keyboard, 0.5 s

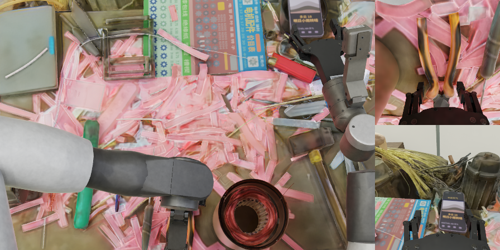R 252 838 428, -17 26 95, 99 2 17, 72. L -10 1000 103, 0 100 1, -99 0 12, 54. Camera 1020, 0 97 26, 100 0 0

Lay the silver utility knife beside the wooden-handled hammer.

R> d10 f9 s7 k5 q6 l1 x8 L> a6 r35 w7
